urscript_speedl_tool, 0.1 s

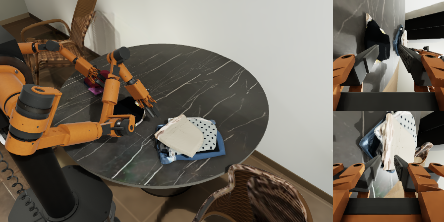R -55 884 937, 53 83 -19, 65 -54 -53, 29. L -335 902 1196, 79 48 -38, 39 -87 -30, 44. Camera 1053, 0 68 74, 100 0 0

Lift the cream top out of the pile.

speedl(in_tool([0.006, -0.010, -0.009, 0.02, 0.02, 0.03]), a=5) # right
rq_move(147) # right
speedl(in_tool([0.013, 0.011, -0.011, 0.00, 0.00, 0.00]), a=5) # left
rq_move(92) # left
